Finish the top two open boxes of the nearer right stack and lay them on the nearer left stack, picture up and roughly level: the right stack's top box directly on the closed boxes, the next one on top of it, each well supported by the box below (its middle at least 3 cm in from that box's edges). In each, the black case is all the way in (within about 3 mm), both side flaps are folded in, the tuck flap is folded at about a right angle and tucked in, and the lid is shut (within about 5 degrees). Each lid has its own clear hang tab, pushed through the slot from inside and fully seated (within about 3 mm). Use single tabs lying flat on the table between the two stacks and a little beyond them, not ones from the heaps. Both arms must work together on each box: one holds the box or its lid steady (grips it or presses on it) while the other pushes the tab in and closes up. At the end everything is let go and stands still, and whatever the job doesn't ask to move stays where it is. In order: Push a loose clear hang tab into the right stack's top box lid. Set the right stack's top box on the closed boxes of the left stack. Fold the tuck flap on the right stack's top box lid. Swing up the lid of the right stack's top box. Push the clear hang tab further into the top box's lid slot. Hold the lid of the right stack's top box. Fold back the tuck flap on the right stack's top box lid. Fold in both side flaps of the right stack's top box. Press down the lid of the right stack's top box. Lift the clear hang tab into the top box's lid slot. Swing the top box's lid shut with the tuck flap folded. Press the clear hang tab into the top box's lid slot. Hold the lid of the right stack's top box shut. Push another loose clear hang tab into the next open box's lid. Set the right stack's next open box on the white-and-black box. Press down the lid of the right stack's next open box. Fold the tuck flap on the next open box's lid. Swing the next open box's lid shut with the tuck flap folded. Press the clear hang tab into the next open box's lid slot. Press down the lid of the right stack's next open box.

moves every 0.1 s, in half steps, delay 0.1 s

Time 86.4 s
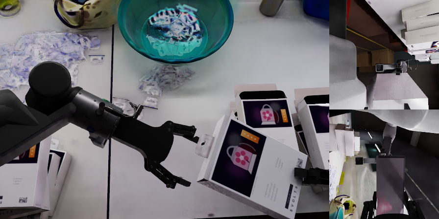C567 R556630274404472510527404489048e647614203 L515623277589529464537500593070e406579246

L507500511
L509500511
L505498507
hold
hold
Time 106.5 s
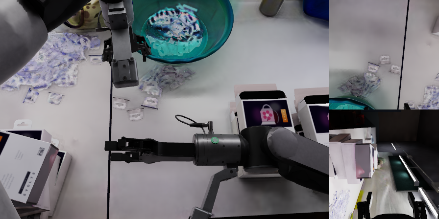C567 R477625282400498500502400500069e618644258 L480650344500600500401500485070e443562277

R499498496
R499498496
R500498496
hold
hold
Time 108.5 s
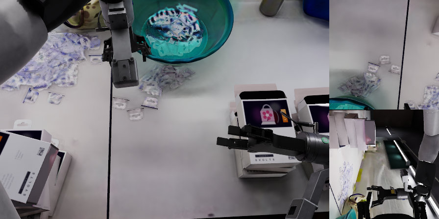C567 R531631290401492513507400498069e642631218 L480650344500600500401500485070e443562277

R549510464497490490500e525448477
R536506466497490492500e518456484
R524504473497490494500e513466492
R514502484499494496500e508480497
R507502495e504490499
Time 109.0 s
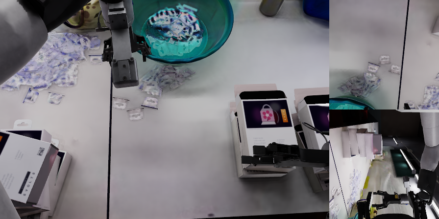C567 R541632282400499505501400500069e647620213 L480650344500600500401500485070e443562277

hold
hold
hold
hold
R508508499500508500500 L500510498500500500478
R515518496500516500500 L501520494500500500478
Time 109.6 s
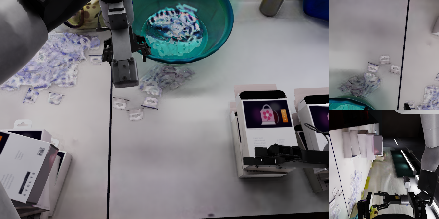C567 R542632282400500505500400499069e647619212 L480650344500600501401500485066e443562277

R519522494498520502500 L503524492500500500485
R519522494498520502500e489488440 L503520494
R521520495498520502500e491478444 L503516494
R519524490498518500500 L501516494
R519522492498520500500 L501520494
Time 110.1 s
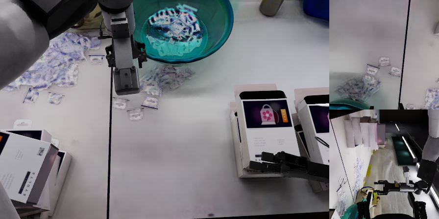C567 R546638281402500521500400499069e643619198 L480655342500600501401500485048e442564277

R519518494498520502500e477488445 L501526492
R519520494500520502500e480482449 L503528490e487522504
R519524492498520500500 L501528490e487524504
R521520495498520502500 L503528490
R521520495500520502500 L505528493
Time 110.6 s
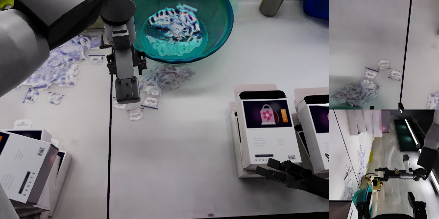C567 R551643280407500537499400499069e637617184 L480661341499600501401500485048e440567278

R521520495500520502500 L505526493
R519520494498520502500 L503526490
R519520494498520502500 L501526490
R519520494498520502500 L501528492
R519522494498520502500 L501528492
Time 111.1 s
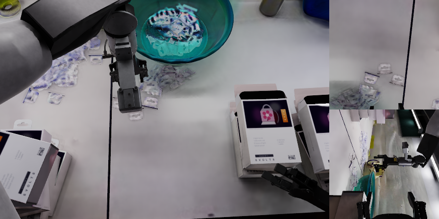C567 R556648278415500552500400499069e628616173 L480667339500600501401500485048e438570278

R519520494500520500500 L501528492e490524503
R521522495500520500500e449500459 L501526492e490526503
R521522495498520502500e444502461 L503526492
R523522495498522502500 L503526492
R523522495500522502500 L503524494
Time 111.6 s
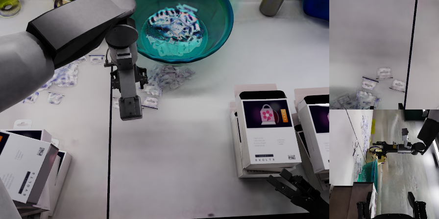C567 R561653277425500566500400499069e617615164 L480674337500600501401500485048e437575279

R523524495498520502500 L503524494
R523526495498520500500 L503526494
R521524493498520500500e443502475 L503526494
R519524492498520502500e438506476 L501524494e496524501
R514514498500514502500 L502516496e494520501
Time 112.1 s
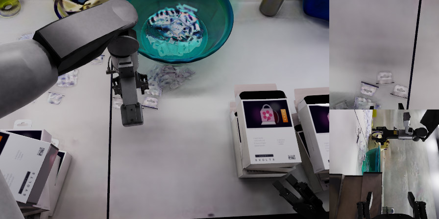C567 R566659276437500578499400500069e607614159 L480680336500600501401500485048e437578280

R514514498500512502500 L502514496
R514516498500512500500 L502514498
R515518496498514500500 L502514500
R515516496500514500500e463502489 L502514500
R513514496500512502500e467502492 L502512500
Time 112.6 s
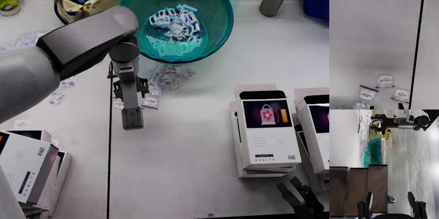C567 R569662275446500584499400500069e600614156 L480684336500600501401500485048e436581280

R512512498500512502500 L502512500
R508508499500508500500 L502508500
R508510499498506500500 L500508500
R508510497498508500500 L500508500
R508512497500508500500 L502508500
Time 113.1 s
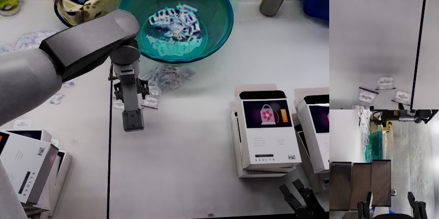C567 R572664274452500588499400500069e595614155 L480686336500600501401500485048e436582280

R506510497500508502500e502496500 L502508502
R508510499500506502500e506496501 L502508502
R504510497498504500500 L500506500
R506510497498506500500 L502506500
R506508497500508500500 L502506500
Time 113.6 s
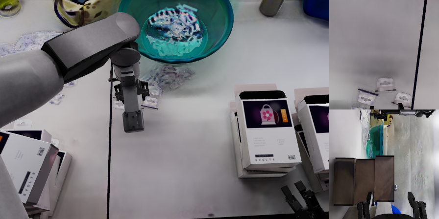C567 R573666274457500590500400500069e595613155 L480688336500600501401500485048e437583281

R506510497500508500500 L502508500
R506510497500506502500e510496501 L500508502
R506510499500506502500e516496502 L500508502
R504510497498504500500 L502506500
R504508497 L502504500
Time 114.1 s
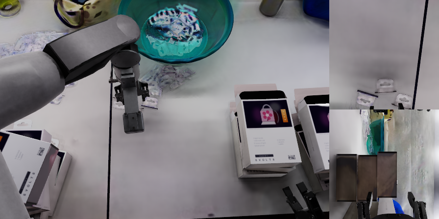C567 R575668274463499593500400499069e595613154 L480689336500600501401500485048e437584281

R502506498
R502504498
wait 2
L500504496
L501508492
L501510488
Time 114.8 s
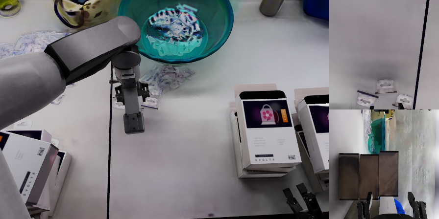C567 R575668273463500593500400500069e594613154 L480690335500600501401500485048e437584281

L501510488
L501510488
L501510488
L499510488
L499510488498498500500
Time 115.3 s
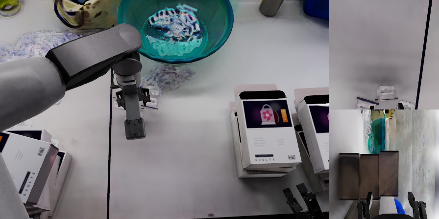C567 R575668273463500593500400500069e594613154 L481693333500600501401500485048e436585280

L499510488
L501510488
L499510488e489512495
L501510488e489512495
L501512492
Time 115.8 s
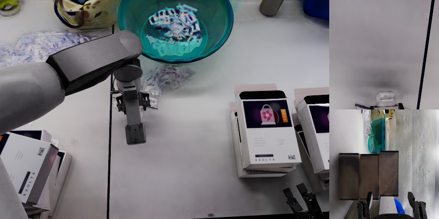C567 R575668273463500593500400500069e594613154 L481695330500600500401500484048e435587280

L502512496
L502512500
L500512500
L500514500
L500510500
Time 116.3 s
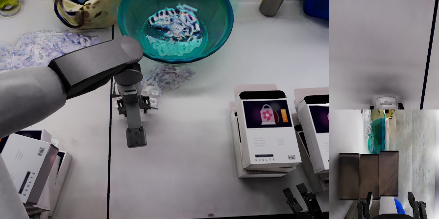C567 R575668273463500593500400500069e594613154 L481698330500600500401500484048e435589280

L500506500
L500504500
L500506500
L500506500
L500506500
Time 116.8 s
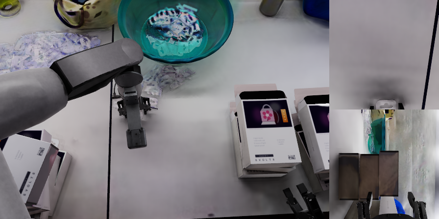C567 R575668273463500593500400500069e594613154 L481700329500600500401500484048e435590280

L500506500
L500500500
hold
L500498500
L500496498
hold
L498500500500500500494
L498502502500500500494
L498502502500500500488
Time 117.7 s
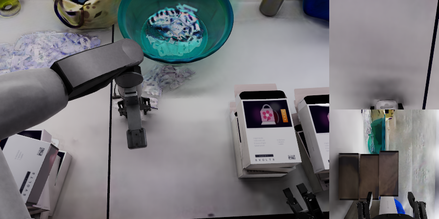C567 R575668273463500593500400500069e594613154 L481700329500600500401500484045e435590280

L500500500500500500488
L500500498500500500488
L500500500500500500488
L500500500500500500494
L500500500500500500494
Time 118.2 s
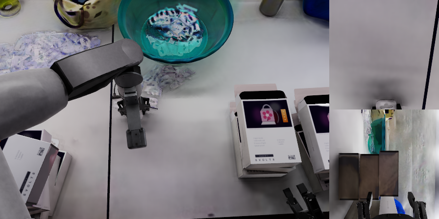C567 R575668273463500593500400500069e594613154 L481700330500600500401500484039e435590280

L500488500500500500494
L500476500500500500504
L500454502
L502440502
L513434508502500496500
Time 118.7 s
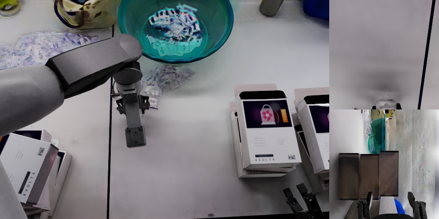C567 R575668273463500593500400500069e594613154 L481694329500600499401500484039e434587280

L523438509503502494500
L549442512501504488500
L572444517502504482500
L576452520502504480500
L570460517502504482500
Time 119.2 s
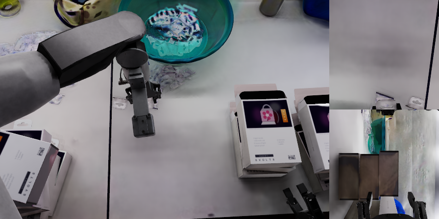C567 R575668273463500593500400500069e594613154 L492680331510600500401510486039e435581279

L567466516502502484500
L571466515502504482500
L569466515502504482500
L569468515502504482500
L569468515502504482500
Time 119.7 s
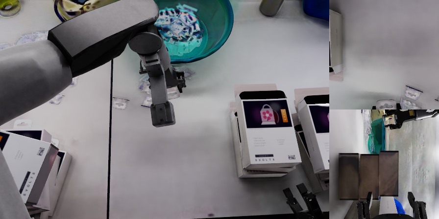C567 R575668273463500593500400500069e594613154 L509672335525597501404525489039e439581281

L569468513502502484500
L569466513502502484500
L569466513502504482500e519514510
L569468515502504482500e521516511
L569468513502502482500
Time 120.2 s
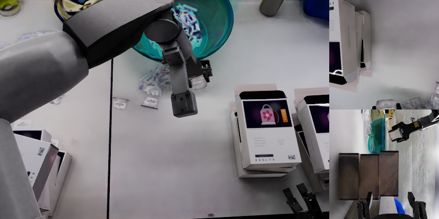C567 R575668273463500593500400500069e594613154 L526664338539592502408539493039e444582284

L571468511502502482500
L571470513502504484500
L569472511502504484500
L571478509502502486500
L572486505501502490500
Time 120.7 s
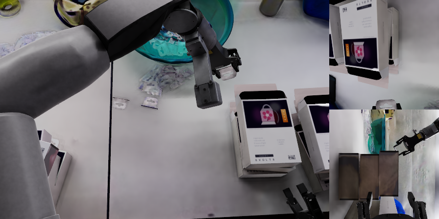C567 R575668273463500593500400500069e594613154 L543657341552586502415552496039e451584287

L570490503501502492500
L544494501
L534500500
L534504500
L537504496
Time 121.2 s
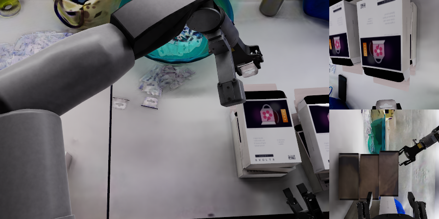C567 R575668273463500593500400500069e594613154 L556655342555583502417555497039e459586289

L528504499
L524502501
L518502500
L516502498e510514501
L514502500e508516501
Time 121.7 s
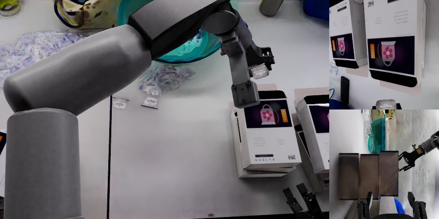C567 R575668273463500593500400500069e594613154 L562656341555583502417555497039e465587290

L516502498
L516502500
L510500499
L506500501
hold
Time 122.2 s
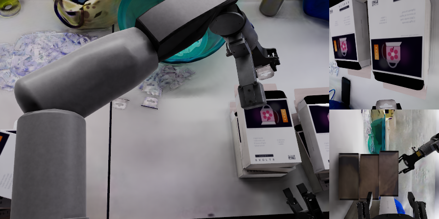C567 R575668273463500593500400500069e594613154 L565657341556583502417556497039e467589290

hold
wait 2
L500510498
L502522496
L503524494
L503524490
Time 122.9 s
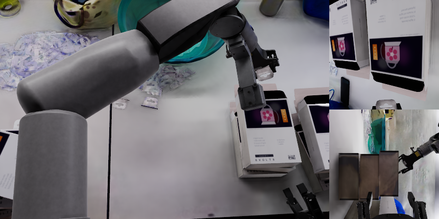C567 R575668273463500593500400500069e595613154 L565659341556583503417556497039e467591290

L503526490
Re514496502 L501530490
Re516496502 L501528490500498500500
L500518482
L501510472e480512498
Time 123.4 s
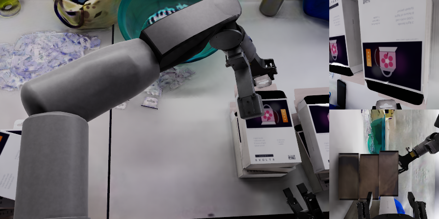C567 R575668273463500593500400500069e596612155 L566665339556583503417556496039e466593290

L500504480e484512498
L503500478
L501500476
L499500478
R493500505500504500500 L498498480
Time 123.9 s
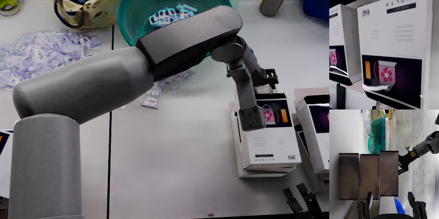C567 R575668273463500593500400500069e596612155 L566666333556583503417556496039e463595289

R489500511500506500500 L498498480
R486496512e500504502 L500498480
R490494515502504500500e510506503 L500498482
R490496515 L500498482
R490494515 L500500482
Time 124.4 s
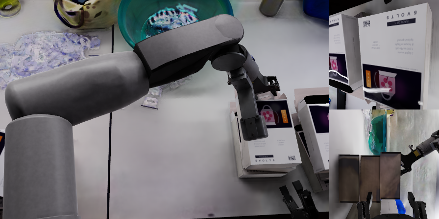C567 R573669275467501594500400501069e596613155 L566666328556583503417556496039e460594289

R492494515502502500500 L500500484
R494494513 L498498486
R495494511e511506505 L498498488
R497496512e515506506 L499500490
R495496509 L499500490e494510499
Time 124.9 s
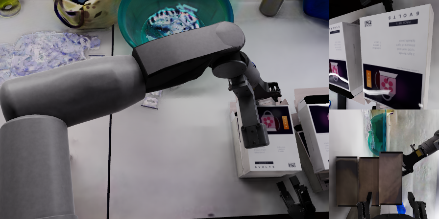C567 R572669277468501595500400501069e596615155 L567666324556583503417556496039e458594289

R497496510 L499500490e492510499
R497496508 L501498488
R497494508 L501500492
R497494508 L499500492
R497494508 L499500492
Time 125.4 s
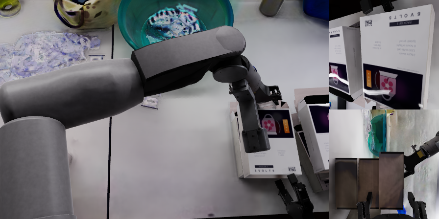C567 R572669279468501595500400501069e597615156 L567666322556583503417556496039e457595289

R497496508 L501500490
R499496510 L501500490
R499496510e511506505 L499500490
R497496510e511506505 L499500490
R495496507 L499500490
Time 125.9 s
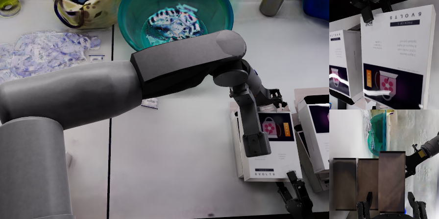C567 R571669280468501595500400501069e598616156 L567666320556583503417556496039e456595288

R497494508 L499500492
R499494506
R500494504
R500496504
R500496504
R500496502
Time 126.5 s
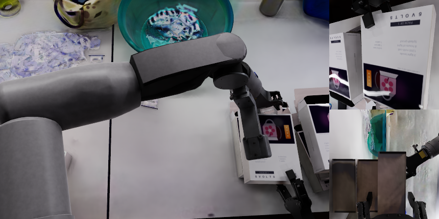C567 R571669281468501595500400500069e599617157 L567666319556583503417556496039e456595288

hold
hold
hold
hold
R500500500500500500460
R500500500500500500460
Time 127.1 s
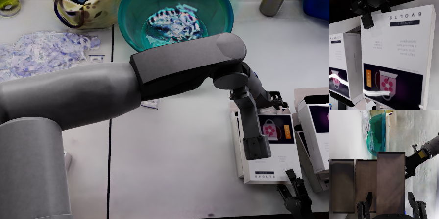C567 R571669281468500595500400500064e599617157 L567666319556583503417556496039e456595288

R500500500500500500460
R500502500500500500460
R500500500500500500460
R500500500500500500460
hold
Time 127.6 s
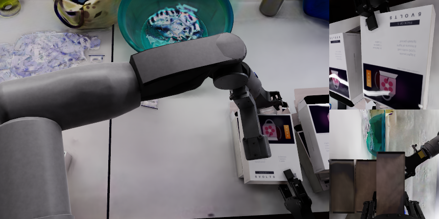C567 R571668281468500595500400500048e599617157 L567666319556583503417556496039e456595288

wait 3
R500494500504498502490 L498488502500504498500
R500490500506496503490 L496476501502508496500
R500486500508496503490 L496468503507510495500
R500492500 L498478504505506495500
R500492502504496500490 L496478501503506494500
R500488502504494500490 L494474501505510495500
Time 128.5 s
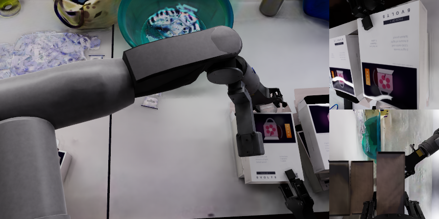C567 R570666281465495594502400496048e600618158 L565662319558581502418558503039e453593288

R502486502506492503490 L494468501507512495500
R500484502506492503490 L494468501507512493500
R500482502506492501490 L492470503507510493500
R500484502506494503490 L492476503505508495500
R498482504506492503490e505506505 L490476503505510495500
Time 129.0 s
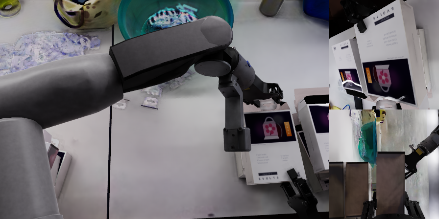C567 R570663281460492591504400492048e604618159 L563655320562578500422561514039e450591287

R497482506504490500490 L485476504505512495500
R499482506504490500490 L481474508507512495500
R497478508504488502490 L483474508507510493500
R497478508504488502490 L483474506507510493500
R497484506504492500490 L490484503504508497500
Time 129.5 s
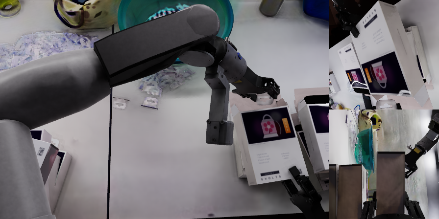C567 R570660282452489587506401491048e607619161 L559649320566575498427564525039e446590285

R498486504502492500490 L490484503504508497500
R496482503502490500490 L486480502505510495500
R495478505504488500490 L479476505507510493500
R495480505504488500490 L479476505507510493500
R497480508502488500490e513508510 L479478503507512493500
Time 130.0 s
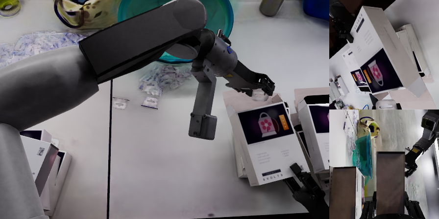C567 R569657282445488582507401491048e612619163 L555644321568573495433565535039e442590284

R497478506502486502490e513508510 L482480502507512493500
R497478506504488500490 L480480500505510493500
R495480505504488500490 L478480497505510493500
R495480505504486502490 L478480497507512493500
R496482503504488500490 L482480498507512493500
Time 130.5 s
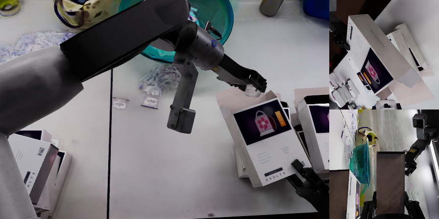C567 R568653283436487576509401491048e616620166 L550639321572569492441566546039e438591282

R498484504502488500490 L482482496507510493500e483492490
R496482501502488502490 L479482493507510493500e479488487
R496484501502488500490 L475484493507510493500
R496484501502488500490 L477484491507510493500
R496486501504488500490 L479484491507510493500
